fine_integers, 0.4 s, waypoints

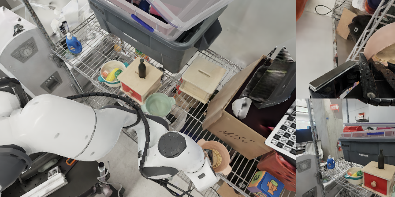R 593 -555 81, 26 -43 -87, 92 37 10, 5. Camera 365 -455 891, 34 30 -89, 64 -77 -1
59344,-55481,8079,15096,21739,-2851,468

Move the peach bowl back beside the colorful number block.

60257,-63660,5512,14964,21521,-2485,38
